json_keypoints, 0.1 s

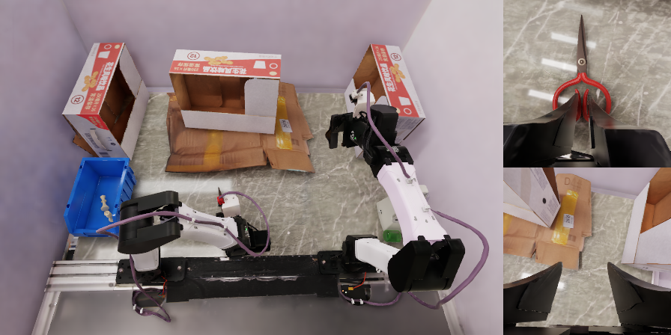R 343 -279 238, 85 19 -48, 21 -98 0, 83. L 133 74 24, 77 18 -62, 22 -98 -1, 19. Camera -191 45 943, 50 -6 -86, -5 -100 4
{"right": {"points": [240.3, -301.0, 296.3, 332.0, -228.2, 238.3, 353.8, -329.1, 238.0]}, "left": {"points": [40.7, 52.9, 97.8, 137.0, 55.0, 23.7, 128.5, 93.4, 24.1]}}

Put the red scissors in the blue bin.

{"right": {"points": [240.3, -301.1, 296.2, 331.9, -228.2, 238.3, 353.8, -329.0, 238.0]}, "left": {"points": [40.3, 53.9, 103.7, 134.1, 65.1, 28.9, 129.7, 84.7, 29.1]}}
